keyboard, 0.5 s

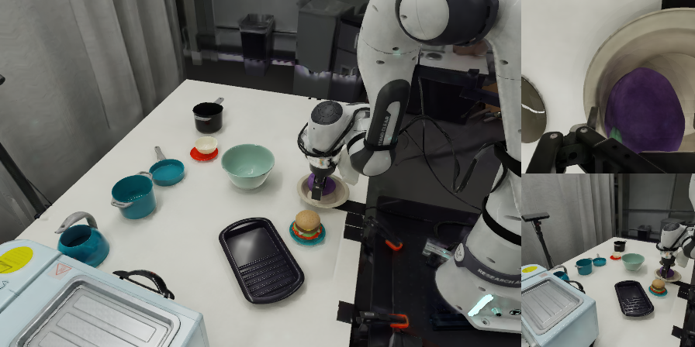R 187 722 775, 11 95 31, -30 33 -90, 88. Camera 751, 0 65 76, 100 0 0

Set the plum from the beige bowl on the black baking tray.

> x62
